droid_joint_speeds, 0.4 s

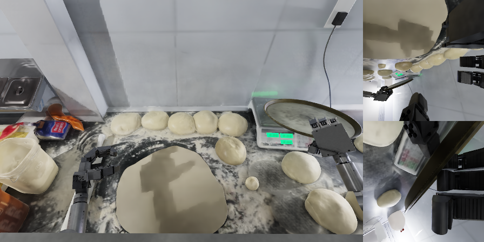R joints -86 87 -55 71 128 -55 7, 539 -593 214, 55 -48 -68, -69 19 -69, 4, tips -61 -78 126, -59 -93 117, -31 -90 89, -6 -90 64. L joints -71 -68 -53 107 91 -56 8, 404 271 204, 35 -93 -10, 83 36 -42, 79, tips -60 69 138, -74 155 129, -53 184 130, -12 105 31. Torso joints 193. Base. Camera 59 0 803, 69 1 -73, 1 -100 -1

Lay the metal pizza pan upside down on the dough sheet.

[-0.08, 0.01, -0.04, 0.23, -0.04, 0.12, 0.14, 1.00, 0.000, 0.000, 0.000, 0.001, 0.002, -0.003, 0.000, 0.001, -0.002, 0.000, 0.000, 0.000, -0.05, 0.00, 0.07, -0.16, 0.19, 0.00, -0.34, 0.38, 0.000, 0.000, 0.000, 0.000, 0.000, 0.000, 0.000, 0.000, 0.000, 0.000, 0.000, 0.000, 0.000, 0.000, 0.000, 0.000]
